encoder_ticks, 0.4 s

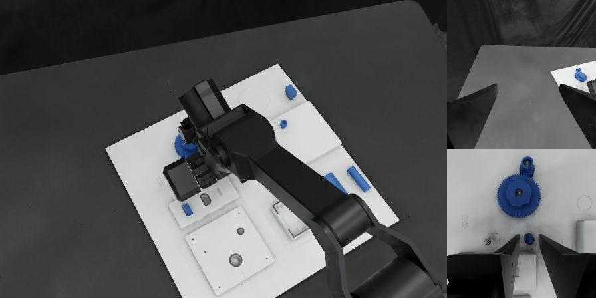R joints 18 127 96 -39 1 3, 478 -97 26, 33 9 -94, 26 -96 0, 26. L joints 0 70 75 -44 1 0, 354 252 291, 78 -1 -63, -1 -100 0, 86. Camera 156 -34 759, 43 -11 -90, -26 -97 -1
2254,3493,3143,1603,2060,2080,26,2050,2841,2896,1549,2055,2053,86

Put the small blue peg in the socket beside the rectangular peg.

2253,3496,3141,1607,2060,2080,6,2050,2841,2896,1549,2055,2053,86
